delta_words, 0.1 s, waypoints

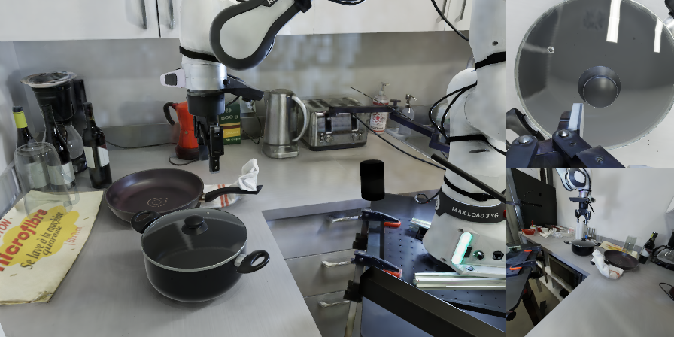R -95 338 750, 0 100 -5, 39 -4 -92, 77. Camera 631, 0 42 91, 100 0 0

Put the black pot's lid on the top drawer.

R left 36 down 53 away 3 tipaway 3 ccw 5 open 1
